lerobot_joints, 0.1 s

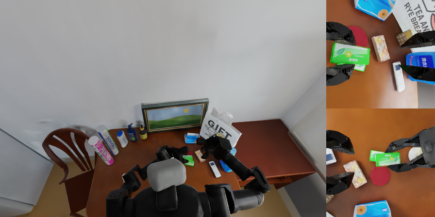R joints -18 -65 22 -119 8 45 83, 394 -322 138, 5 26 -96, 98 -18 0, 43. L joints -40 4 -61 -92 -8 55 -48, 401 -208 76, 7 -64 -76, -99 2 -10, 40. Camera -98 2 1296, 67 -3 -74, -7 -100 -3
{"right_j1.pos": -18.2, "right_j2.pos": -64.7, "right_j3.pos": 21.6, "right_j4.pos": -119.3, "right_j5.pos": 7.8, "right_j6.pos": 45.4, "right_j7.pos": 82.6, "right_grip.pos": 47, "left_j1.pos": -39.6, "left_j2.pos": 4.2, "left_j3.pos": -60.9, "left_j4.pos": -92.1, "left_j5.pos": -8.3, "left_j6.pos": 54.8, "left_j7.pos": -48.4, "left_grip.pos": 43}

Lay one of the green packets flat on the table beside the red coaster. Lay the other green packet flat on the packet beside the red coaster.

{"right_j1.pos": -18.2, "right_j2.pos": -64.7, "right_j3.pos": 21.6, "right_j4.pos": -119.4, "right_j5.pos": 7.8, "right_j6.pos": 45.5, "right_j7.pos": 82.6, "right_grip.pos": 46, "left_j1.pos": -37.7, "left_j2.pos": 2.7, "left_j3.pos": -62.9, "left_j4.pos": -89.0, "left_j5.pos": -8.7, "left_j6.pos": 51.4, "left_j7.pos": -46.3, "left_grip.pos": 0}
